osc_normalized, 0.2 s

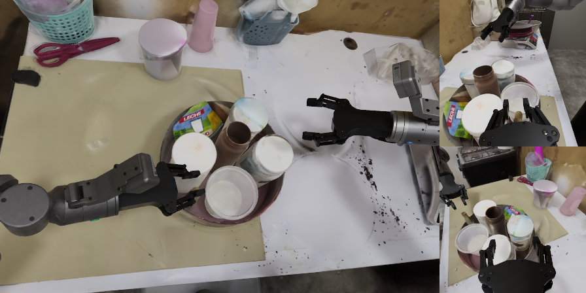R 398 -108 243, 30 85 -43, 94 -34 -1, 71. L 290 119 193, 17 -96 -24, -98 -18 1, 27. Camera 161 197 695, 36 -23 -90, -10 -97 21

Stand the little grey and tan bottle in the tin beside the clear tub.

[0.000, 0.000, 0.000, 0.000, 0.000, 0.000, -0.98, 0.239, 0.073, 0.036, 0.037, 0.002, -0.183, 0.26]
